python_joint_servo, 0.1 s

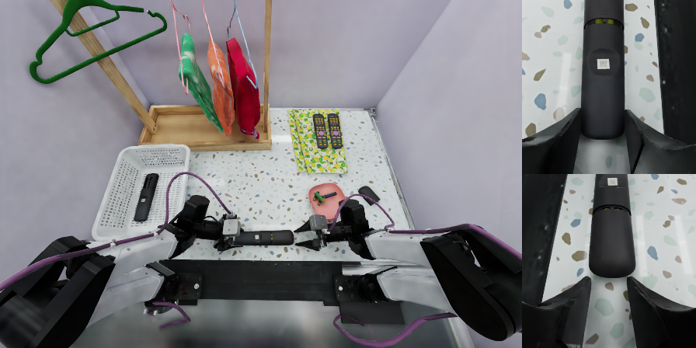R joints 18 87 9 27 -67 -47, 148 -103 23, -4 95 -30, 100 4 -1, 37. L joints -25 79 12 16 54 39, 147 95 21, -2 -89 -45, -99 -3 10, 46. Camera 29 26 703, 47 0 -88, 1 -100 0
right.servo_j([0.307, 1.513, 0.157, 0.475, -1.163, -0.827])
right.gripper.move(0.037)
left.servo_j([-0.441, 1.378, 0.212, 0.281, 0.943, 0.677])
left.gripper.move(0.046)

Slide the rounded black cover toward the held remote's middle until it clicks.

right.servo_j([0.310, 1.515, 0.158, 0.484, -1.161, -0.822])
right.gripper.move(0.036)
left.gripper.move(0.000)
